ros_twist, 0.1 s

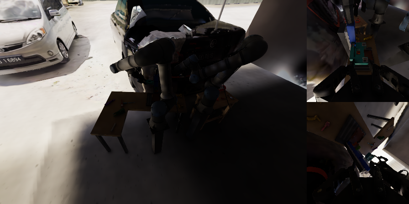R 364 6 812, 36 62 -70, -38 78 49, 50. L 443 219 747, -26 -66 -71, -93 36 0, 46. Camera -509 482 1448, 66 -24 -71, -35 -94 0

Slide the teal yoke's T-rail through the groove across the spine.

right_twist: {linear: {x: 0.000, y: 0.000, z: 0.000}, angular: {x: 0.00, y: 0.00, z: 0.00}}
right_gripper: {position: 0.050}
left_twist: {linear: {x: -0.004, y: -0.009, z: 0.001}, angular: {x: 0.00, y: 0.00, z: 0.00}}
left_gripper: {position: 0.006}
